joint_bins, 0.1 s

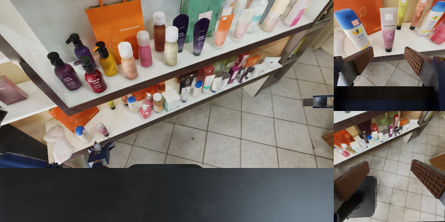R joints 39 -71 -161 94 93 21, 284 -443 552, 55 -3 -84, -1 -100 3, 75. L joints -112 -78 81 28 -87 46, 339 342 101, 79 24 -56, 30 -95 1, 63. Torso joints 10. Base. Camera 21 -1 925, 53 -1 -85, 0 -100 1

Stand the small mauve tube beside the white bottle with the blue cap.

128 128 128 128 128 128 255 129 128 129 128 127 128 215 128 128 128 128
